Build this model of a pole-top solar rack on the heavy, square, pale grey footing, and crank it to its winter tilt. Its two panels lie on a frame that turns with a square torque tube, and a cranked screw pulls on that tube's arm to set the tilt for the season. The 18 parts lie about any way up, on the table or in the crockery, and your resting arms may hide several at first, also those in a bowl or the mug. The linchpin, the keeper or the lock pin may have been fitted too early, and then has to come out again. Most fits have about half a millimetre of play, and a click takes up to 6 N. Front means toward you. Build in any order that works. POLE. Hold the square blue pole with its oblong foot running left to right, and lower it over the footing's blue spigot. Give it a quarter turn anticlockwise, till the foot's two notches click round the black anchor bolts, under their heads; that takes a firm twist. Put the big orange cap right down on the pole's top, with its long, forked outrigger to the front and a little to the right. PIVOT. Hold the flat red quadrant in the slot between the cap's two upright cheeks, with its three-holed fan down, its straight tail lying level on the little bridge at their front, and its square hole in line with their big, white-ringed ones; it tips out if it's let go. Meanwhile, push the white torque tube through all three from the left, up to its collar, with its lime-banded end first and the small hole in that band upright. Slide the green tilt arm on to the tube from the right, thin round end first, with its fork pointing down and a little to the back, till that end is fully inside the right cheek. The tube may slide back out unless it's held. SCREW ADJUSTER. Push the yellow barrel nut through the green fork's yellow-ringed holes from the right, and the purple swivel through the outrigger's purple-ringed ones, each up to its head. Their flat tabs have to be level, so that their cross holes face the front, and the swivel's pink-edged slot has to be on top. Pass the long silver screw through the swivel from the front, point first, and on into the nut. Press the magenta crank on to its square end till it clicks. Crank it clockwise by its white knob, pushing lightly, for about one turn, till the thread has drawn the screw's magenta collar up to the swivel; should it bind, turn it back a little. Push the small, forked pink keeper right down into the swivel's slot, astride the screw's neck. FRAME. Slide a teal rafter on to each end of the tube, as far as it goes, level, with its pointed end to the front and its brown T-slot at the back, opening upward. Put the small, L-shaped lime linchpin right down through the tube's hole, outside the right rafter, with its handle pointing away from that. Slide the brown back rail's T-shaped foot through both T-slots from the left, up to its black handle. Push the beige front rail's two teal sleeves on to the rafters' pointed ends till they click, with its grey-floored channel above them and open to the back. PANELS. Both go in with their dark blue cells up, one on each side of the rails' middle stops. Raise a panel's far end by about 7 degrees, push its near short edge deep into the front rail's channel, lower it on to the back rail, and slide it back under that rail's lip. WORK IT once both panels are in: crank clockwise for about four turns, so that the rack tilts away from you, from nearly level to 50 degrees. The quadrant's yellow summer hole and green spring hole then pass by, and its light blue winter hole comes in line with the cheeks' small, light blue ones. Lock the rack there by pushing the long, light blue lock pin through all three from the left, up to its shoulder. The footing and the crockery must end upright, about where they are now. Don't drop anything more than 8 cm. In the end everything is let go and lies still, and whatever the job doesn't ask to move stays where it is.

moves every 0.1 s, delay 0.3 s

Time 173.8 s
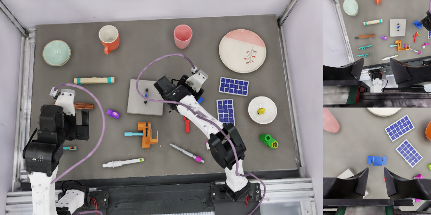C575 R528841356548569554575499434048 L427776309505578563600500491087

R505511508
R508515508501499501500
R510518506
R508517506
R505514506
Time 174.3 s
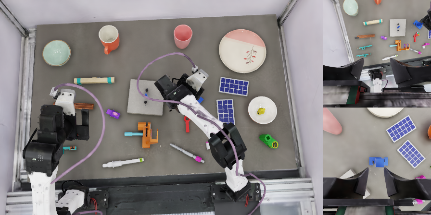C575 R528842359547568556575502434048 L427776309505578563600500491087

R504513504
R505515502498499500500
R506516500497499499500
R505515500497499500500
